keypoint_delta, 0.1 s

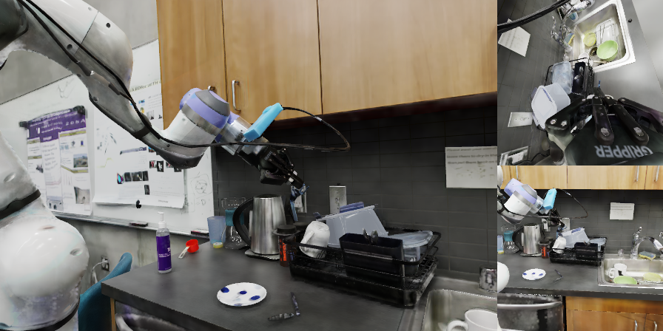R 119 64 734, 76 65 -2, -48 54 -69, 4. Camera 387, 0 2 100, 100 5 0

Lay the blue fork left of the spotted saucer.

R471518504503495493506493502
